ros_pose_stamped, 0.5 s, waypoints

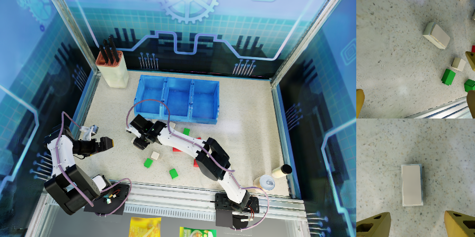R 250 175 82, 17 44 -88, 92 -39 -2, 54. L 179 331 117, 31 -51 -80, 13 -81 57, 96. Camera -84 -30 980, 46 3 -89, 9 -100 1
right_pose: {position: {x: 0.2496, y: 0.1750, z: 0.0824}, orientation: {x: -0.810, y: -0.534, z: -0.197, w: 0.142}}
right_gripper: {position: 0.0544}
left_pose: {position: {x: 0.1789, y: 0.3310, z: 0.1165}, orientation: {x: 0.943, y: 0.109, z: 0.133, w: 0.284}}
left_gripper: {position: 0.0962}

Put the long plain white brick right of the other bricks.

right_pose: {position: {x: 0.2513, y: 0.2022, z: 0.0365}, orientation: {x: -0.810, y: -0.546, z: -0.178, w: 0.119}}
right_gripper: {position: 0.0540}
left_pose: {position: {x: 0.1795, y: 0.3285, z: 0.1194}, orientation: {x: 0.941, y: 0.110, z: 0.134, w: 0.290}}
